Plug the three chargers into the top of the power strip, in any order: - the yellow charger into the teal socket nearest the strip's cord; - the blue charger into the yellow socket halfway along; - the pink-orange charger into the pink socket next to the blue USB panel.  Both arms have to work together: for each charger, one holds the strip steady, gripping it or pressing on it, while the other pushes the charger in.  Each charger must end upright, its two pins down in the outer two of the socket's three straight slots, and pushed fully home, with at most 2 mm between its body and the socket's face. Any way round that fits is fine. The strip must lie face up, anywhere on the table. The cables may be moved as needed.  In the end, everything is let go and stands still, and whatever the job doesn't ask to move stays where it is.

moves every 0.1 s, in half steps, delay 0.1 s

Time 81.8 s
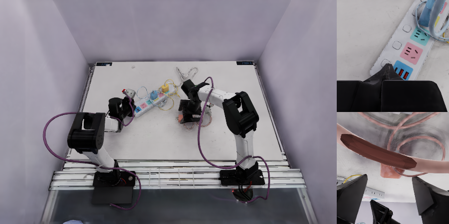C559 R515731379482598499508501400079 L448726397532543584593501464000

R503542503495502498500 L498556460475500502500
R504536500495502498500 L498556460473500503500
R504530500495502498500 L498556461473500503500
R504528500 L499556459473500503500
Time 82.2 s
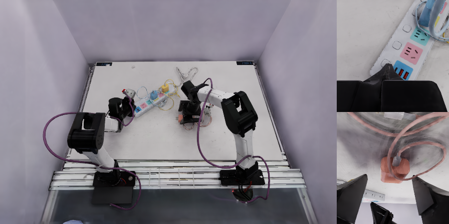C559 R515733379482598499508501400079 L448726397532543584593501464000

R504526498 L498556460475500502500
R504526500 L498556460475500502500
R504524498 L499556459473500503500
R504516498 L499556459473500503500
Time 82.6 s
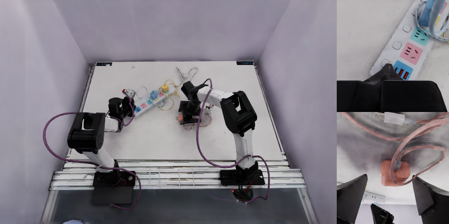C559 R515735379483599498507500400079 L448726397532543584593501464000

R501506497 L499556459473500503500
L498556460475500502500
L498556460473500503500
L498556460473500503500
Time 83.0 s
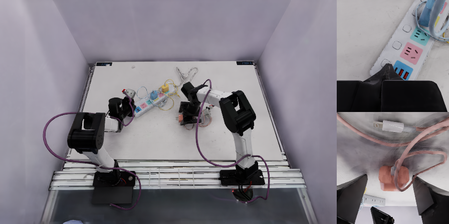C559 R515736379484599497507498400080 L448726397532543584593501464000

L499556459473500503500
L498556461475500502500
R500498500500500500460 L499540472481500502500
R500498500500500500460 L499522483490500502500
R500498500500500500460 L500504491494500501500
R500498500500500500460 L500488500500500500500
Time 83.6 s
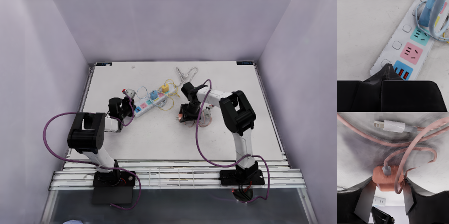C559 R515736380483599498507499400044 L448726397532543584593501464000

R500498500500500500460 L500480496499506498500
R500498500500500500460 L499468494499512498500
L499464492503528497500
L500460496508540494500
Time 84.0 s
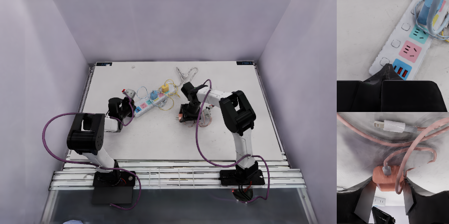C559 R515736380483599498507499400044 L448726396533544584593500463000

R497472497 L500458500516554491500
R494446496 L503458503522564490500
R477406486509490496490 L509460505526568491500
R456366480519480494490 L511464506530568489500
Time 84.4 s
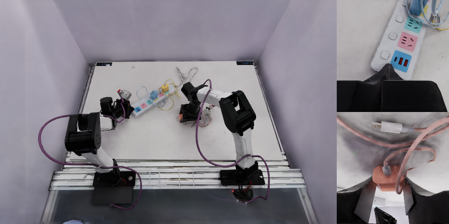C559 R516736379484599496506497400044 L446726393551543574584493446000

R438354483539460490490 L514472507529558492500
R428360479554442483490 L516478506526548495500
R435388485562430477490 L513488505523534499500
R445416493566428471490 L511496504517522499500
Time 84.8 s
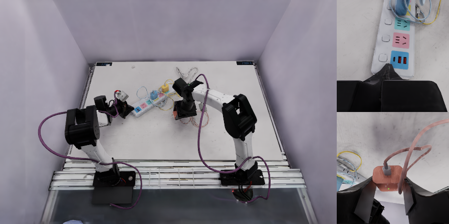C559 R506721376489599509524511403044 L446726393569535563569493428000

R451430508570426470490 L506504504513514501500
R448428521573424473490 L502510504509510500500
R436420534579422476490 L499520498503504501500
R430416544582420482490 L496530495496500502500
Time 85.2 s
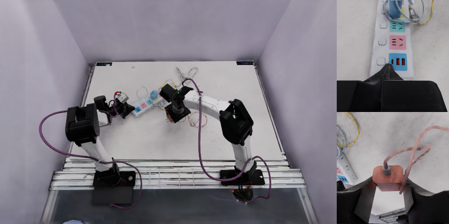C559 R499719372498596529559524423044 L447726393574530560563498423000

R427418547583420481490 L494538492490498502500
R426424550583420481490 L492548486485494505500
R427430552583422479490 L492546486485494505500
R422430556583422481490 L492546486483492505500
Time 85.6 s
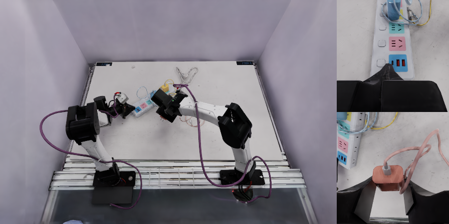C559 R490716375491584553585534461044 L448726394576527559562499421000

R415428561586422482490 L492546486483492505500
R409426566587420484490 L492546486483492505500
R402426571587420484490 L492546486483492505500
R396430576587420484490 L492546486483492505500
